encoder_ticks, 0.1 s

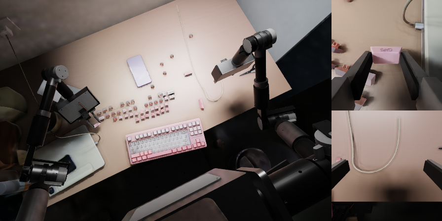R joints 120 -74 -84 -105 16 135 -2, 399 -413 119, 3 0 -100, 0 -100 0, 82. L joints -134 -93 132 -51 -56 114 128, 470 204 48, -61 -14 -78, -22 98 0, 29. Camera 178 -16 1042, 20 -10 -97, -42 -91 0
3409,1204,1091,848,2225,3581,2028,82,518,990,3553,1473,1409,3346,3507,29

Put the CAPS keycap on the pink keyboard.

3409,1204,1091,848,2225,3581,2028,82,554,1000,3594,1299,1445,3361,3441,24
